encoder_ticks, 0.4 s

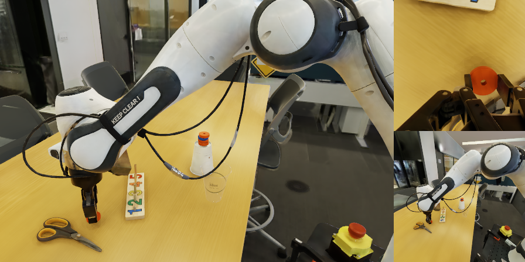R joints 4 43 18 -93 -19 135 -29, 656 236 39, 3 -1 -100, -87 50 -2, 36. Camera 90 485 555, 58 -69 -43, -75 -66 3
2094,2540,2258,994,1835,3582,1719,36

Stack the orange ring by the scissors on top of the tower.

2002,2429,2283,902,1876,3549,1633,0
